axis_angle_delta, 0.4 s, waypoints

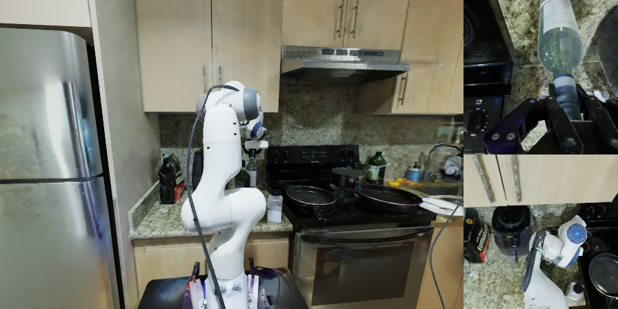R 674 -229 302, 50 -6 -86, 13 99 1, 29. Camera -510 38 540, 98 -11 -18, -11 -99 0

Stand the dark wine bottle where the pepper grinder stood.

position: -6.4 14.8 0.2; rotation: -0.01 -0.01 1.00 10.6; gripper: 0.0
